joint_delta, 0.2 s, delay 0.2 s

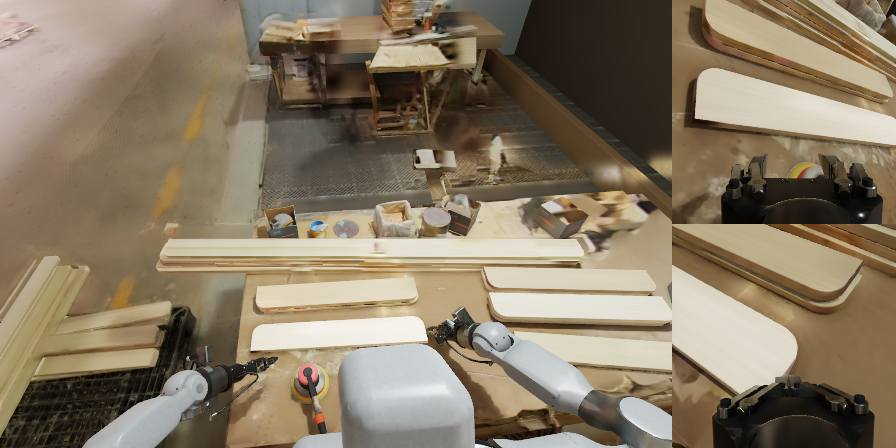R joints -156 -3 102 112 74 -28 -7, 478 -296 16, 54 36 -76, 56 -83 0, 0. L joints 49 26 11 -128 -128 15 12, 377 240 109, 50 -56 -66, -15 -81 57, 57. Camera -99 48 1164, 70 -4 -71, -8 -100 -2

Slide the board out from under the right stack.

R498479500521524496538500 L496485563553489476587499
